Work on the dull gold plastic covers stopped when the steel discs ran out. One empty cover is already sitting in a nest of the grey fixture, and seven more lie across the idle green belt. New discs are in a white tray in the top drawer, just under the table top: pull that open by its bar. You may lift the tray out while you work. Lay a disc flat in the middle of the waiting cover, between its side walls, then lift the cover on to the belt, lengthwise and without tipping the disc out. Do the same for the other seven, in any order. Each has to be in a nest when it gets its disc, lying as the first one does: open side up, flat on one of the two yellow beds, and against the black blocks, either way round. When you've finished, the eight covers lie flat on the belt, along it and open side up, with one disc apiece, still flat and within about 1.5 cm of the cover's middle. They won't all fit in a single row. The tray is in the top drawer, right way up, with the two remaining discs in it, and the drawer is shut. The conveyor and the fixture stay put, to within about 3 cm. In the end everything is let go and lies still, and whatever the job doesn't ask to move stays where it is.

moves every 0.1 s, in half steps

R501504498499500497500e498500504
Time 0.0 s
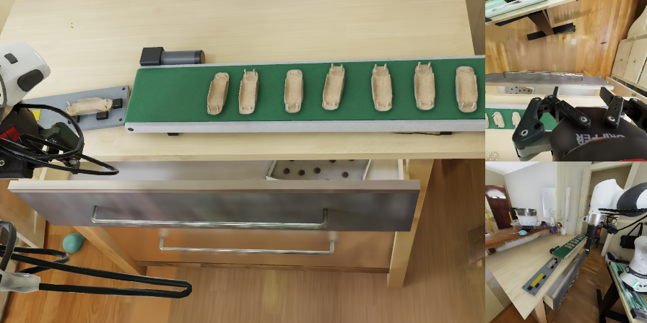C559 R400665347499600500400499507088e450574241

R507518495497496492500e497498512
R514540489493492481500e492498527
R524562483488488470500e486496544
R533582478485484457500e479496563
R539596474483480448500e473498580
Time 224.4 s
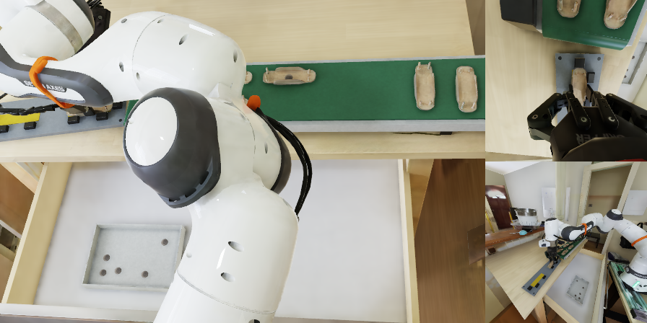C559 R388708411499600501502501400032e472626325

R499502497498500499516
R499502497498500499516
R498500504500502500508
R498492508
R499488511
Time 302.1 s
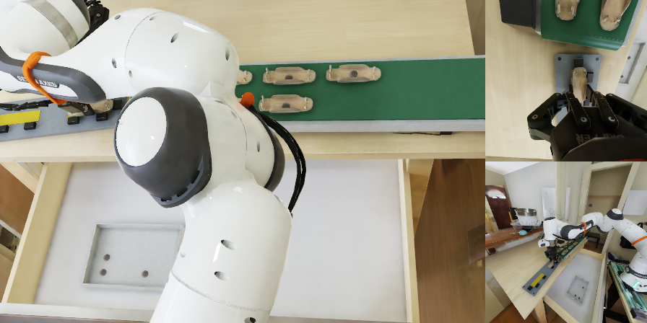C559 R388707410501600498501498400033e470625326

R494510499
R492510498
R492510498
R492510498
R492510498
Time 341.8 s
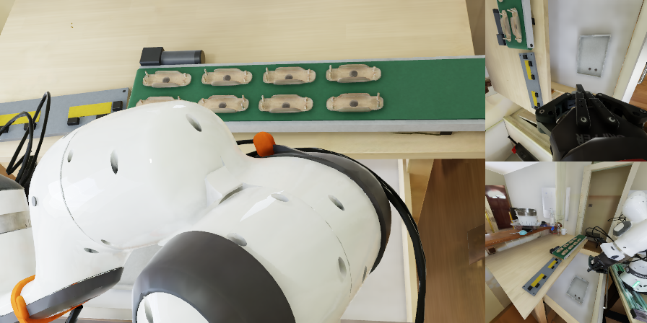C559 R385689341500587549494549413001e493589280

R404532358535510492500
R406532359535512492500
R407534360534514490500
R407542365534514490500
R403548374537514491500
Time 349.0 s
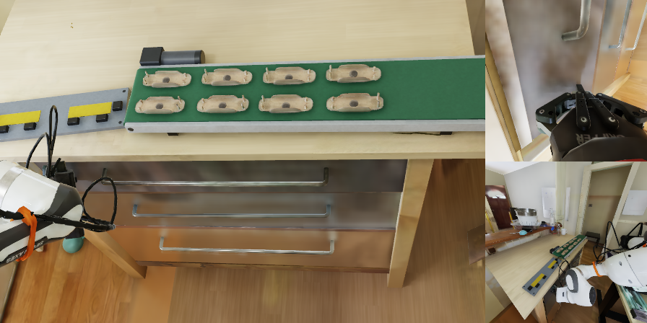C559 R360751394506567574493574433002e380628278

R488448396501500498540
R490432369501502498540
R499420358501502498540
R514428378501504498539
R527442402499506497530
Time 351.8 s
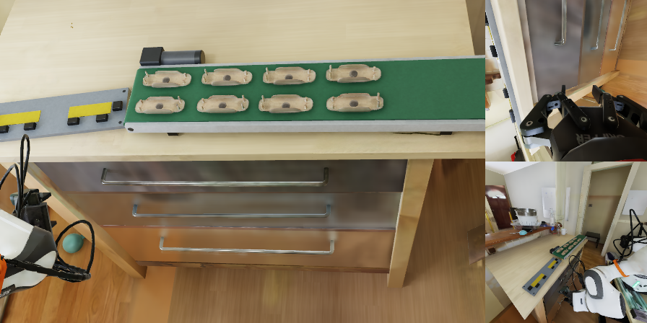C559 R357738371507567574494574433061e385610262

R499504502
hold
hold
hold
hold
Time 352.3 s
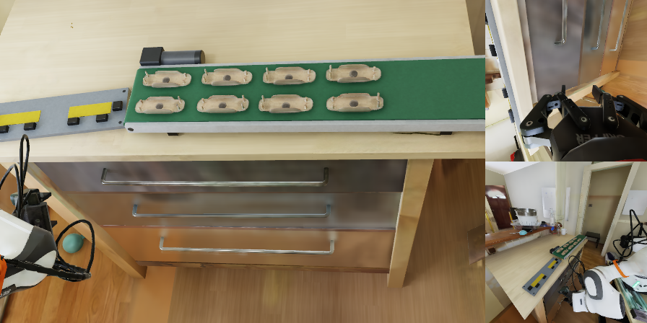C559 R357739371507567574494574433061e385611262

hold
hold
hold
hold
hold
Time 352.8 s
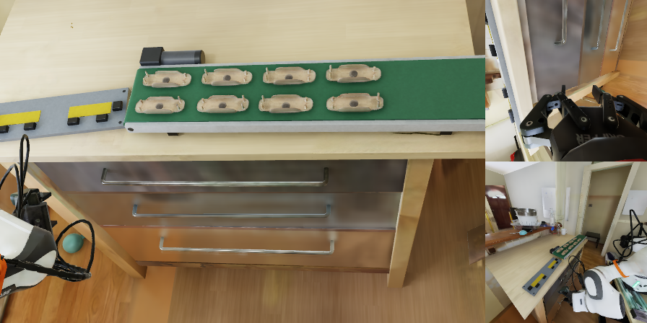C559 R357739371507567574494574433061e385611262

done
